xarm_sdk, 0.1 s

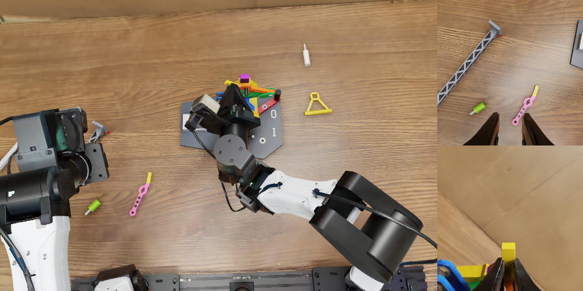R 399 9 205, 100 -5 -1, -2 -62 79, 8. L 246 289 246, 46 8 -88, 16 -99 -1, 19. Camera 34 27 900, 33 2 -94, -4 -100 -4
right.set_servo_cartesian([399.4, 9.3, 204.6, 90.8, -38.2, 86.5])
right.set_gripper_position(77)
left.set_servo_cartesian([246.3, 289.1, 245.8, -179.5, -27.8, 9.0])
left.set_gripper_position(175)

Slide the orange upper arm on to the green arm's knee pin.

right.set_servo_cartesian([399.8, 11.6, 201.7, 90.2, -34.9, 86.8])
right.set_gripper_position(0)
left.set_servo_cartesian([245.9, 286.3, 237.5, -179.7, -26.9, 8.6])
left.set_gripper_position(165)
